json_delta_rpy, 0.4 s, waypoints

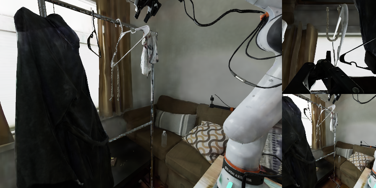R 416 231 1133, 67 9 -73, -14 99 0, 63. Camera -88 610 867, 79 -59 -18, -60 -80 -1

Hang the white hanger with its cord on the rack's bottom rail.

{"arm": {"position": {"x": 66.0, "y": 5.9, "z": -10.9}, "rotation": {"roll": 0.4, "pitch": -0.2, "yaw": -0.1}, "grip": 0.62}}
